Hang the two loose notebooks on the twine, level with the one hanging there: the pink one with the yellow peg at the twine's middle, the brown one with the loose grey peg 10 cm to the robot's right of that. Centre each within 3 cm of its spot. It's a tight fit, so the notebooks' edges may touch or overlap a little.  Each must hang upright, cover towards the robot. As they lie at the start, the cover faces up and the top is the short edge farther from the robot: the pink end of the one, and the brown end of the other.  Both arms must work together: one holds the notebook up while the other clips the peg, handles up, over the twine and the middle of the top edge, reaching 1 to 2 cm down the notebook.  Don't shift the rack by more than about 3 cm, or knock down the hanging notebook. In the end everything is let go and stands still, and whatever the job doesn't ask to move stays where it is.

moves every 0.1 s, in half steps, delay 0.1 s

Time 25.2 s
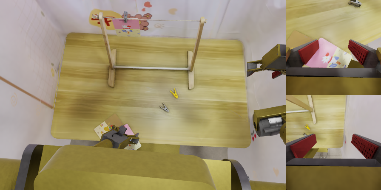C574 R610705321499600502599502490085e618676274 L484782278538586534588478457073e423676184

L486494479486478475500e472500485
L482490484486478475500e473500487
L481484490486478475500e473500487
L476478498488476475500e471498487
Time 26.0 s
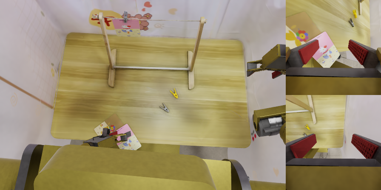C574 R610705321499600502599502490085e618676274 L475772277558572537579439494073e411676178

L473468517496484480500e477498492
L477470516496486482500e481498494
L481474514499490488500e485498493
L485480510499492492500e487496495
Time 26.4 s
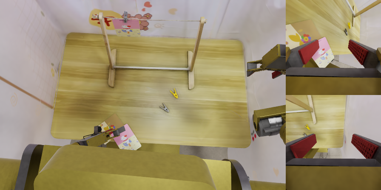C574 R610705321499600502599502490085e618676274 L471765281563565542571429503073e407675176

L490488505499496494500e494498497
L496496500e498500498
hold
hold
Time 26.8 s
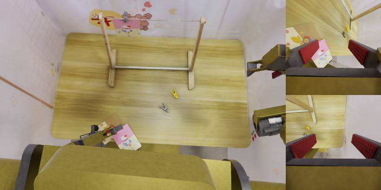C574 R610705321499600502599502490085e618676274 L470763281564564543569427505073e406675176

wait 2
L499508494e504498500
L501528474494500497500e512500501
L503550449487502491500e518502504
L503562431485500485500e525502508
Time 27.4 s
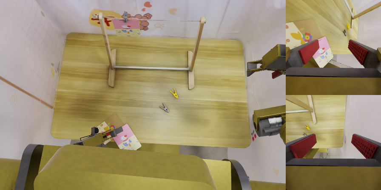C574 R610705321499600502599502490085e618676274 L470769275567563539567426506073e408675176

L507564423484496481500e533500507
L508558421486492479500e535500509
L507546423488488477500e535500511
L504534433492484479500e535500511
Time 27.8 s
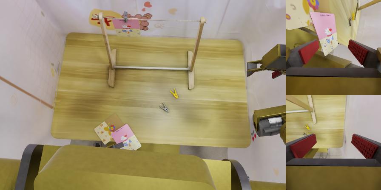C574 R610705321499600502599502490085e618676274 L471781258575556536554417517073e415675178

L501524450496480482500e531498509
L498514460499480486500e527498507
L495508472501482490500e521498506
L496504484499488494500e513500505
